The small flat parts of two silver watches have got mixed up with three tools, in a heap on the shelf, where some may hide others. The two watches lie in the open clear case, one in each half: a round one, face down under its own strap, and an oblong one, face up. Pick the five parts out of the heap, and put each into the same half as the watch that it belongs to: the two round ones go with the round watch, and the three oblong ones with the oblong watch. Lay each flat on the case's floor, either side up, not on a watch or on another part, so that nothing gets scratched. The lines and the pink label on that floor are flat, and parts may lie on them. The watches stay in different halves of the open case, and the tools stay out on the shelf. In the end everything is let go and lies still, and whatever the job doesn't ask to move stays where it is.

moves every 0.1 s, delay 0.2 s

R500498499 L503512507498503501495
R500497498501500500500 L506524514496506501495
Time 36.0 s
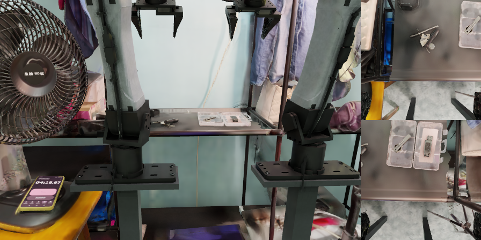C515 R551489443497588548600500506094 L484488439498587549600500504094

R501494496502500500500 L510535521493509502492
R501492494504500500500 L513538527493511502492
R501489493505500501500 L515535529495512501492
R501485490506500501500 L515534528496513501492
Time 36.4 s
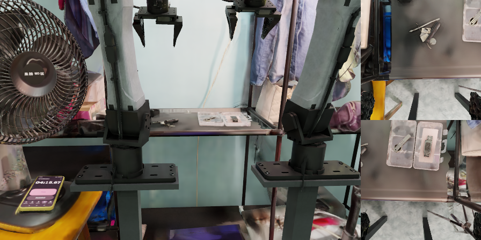C515 R551489443497588548600500506094 L485496442497591542600503500085

R502483488507500501500 L515534528497513500492
R502482487508501501500 L514534528496513500492
R504481486508501500500 L515536528496513500492
R505480486509502500500 L514536528495513501492
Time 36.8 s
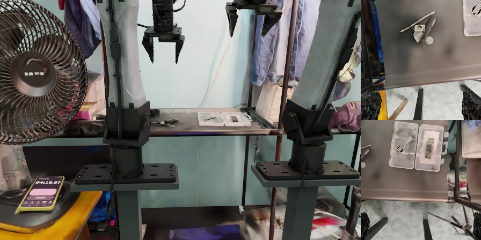C515 R551487442496586550600500507094 L488507448499593536599505491074

R507481486509503500500 L514537526495513501492
R507481485509503500500 L514537526495513500492
R507481485509503500500 L514537526495513500492
R507482486508503500500 L514536525495513500492
